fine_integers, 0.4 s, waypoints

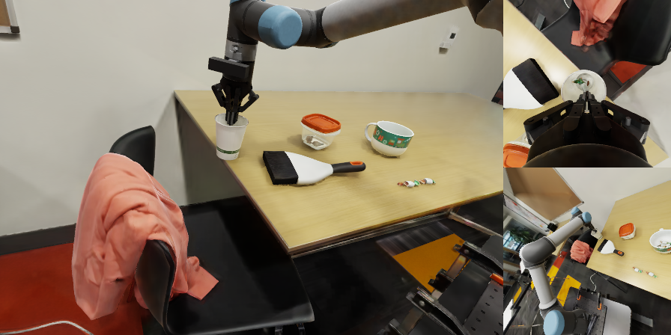R 782 46 109, 0 0 -100, 86 51 0, 3. Camera 191 536 421, 60 -61 -51, -63 -76 16
78207,4561,10907,15565,27225,-20,346

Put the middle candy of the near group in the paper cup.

78147,4572,9416,15588,27238,-32,0
